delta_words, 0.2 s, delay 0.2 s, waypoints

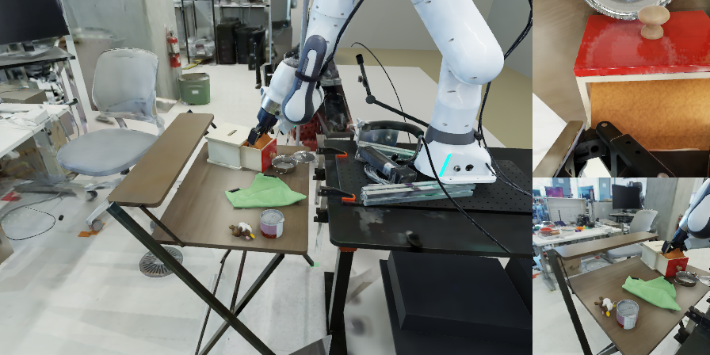R -42 588 1175, -37 91 20, -47 0 -88, 71. Camera 675, 0 53 85, 100 0 0

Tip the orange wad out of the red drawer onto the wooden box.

R right 1 tipaway 0 close 4
